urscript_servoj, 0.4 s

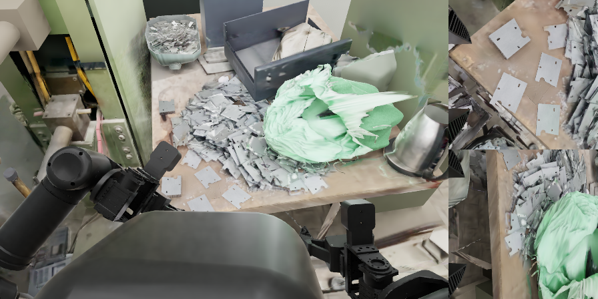R joints 22 -15 -15 -160 -39 80 -15, 367 -240 119, 79 9 -60, 12 -99 1, 94. L joints -40 38 -34 -110 119 86 74, 436 130 95, 42 -19 -89, -58 -81 -10, 78. Camera 15 -25 787, 66 2 -75, 1 -100 -2
servoj([0.3895, -0.2604, -0.2635, -2.7873, -0.6885, 1.3936, -0.2591]) # right
rq_move(0) # right
servoj([-0.7014, 0.6647, -0.5941, -1.9285, 2.0718, 1.4938, 1.2842]) # left
rq_move(46) # left

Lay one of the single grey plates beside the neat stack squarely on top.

servoj([-1.1584, 0.5104, -1.0622, -1.5421, 1.8238, 1.5618, 0.7995]) # left
rq_move(44) # left
